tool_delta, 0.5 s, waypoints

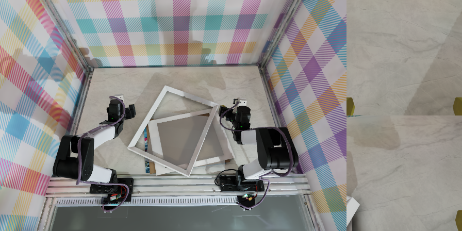R 301 875 541, 4 45 89, 99 7 -8, 93. L -291 858 540, -13 58 80, 99 1 15, 83. Camera 951, -2 87 50, 100 2 0

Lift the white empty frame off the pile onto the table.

L492560475487450527489
